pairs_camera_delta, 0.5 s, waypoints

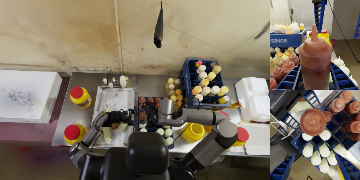R 108 214 998, -18 33 93, 68 -64 35, 84. L 51 198 1075, 100 1 2, 0 89 -46, 53. Camera 1359, 2 -47 -88

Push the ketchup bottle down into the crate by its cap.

R: position x=-40 y=-25 z=+31 rotation rx=+0.0 ry=+0.1 rz=+0.1 grip=+1 | L: position x=-2 y=-1 z=-1 rotation rx=-0.8 ry=-3.4 rz=+2.2 grip=-41
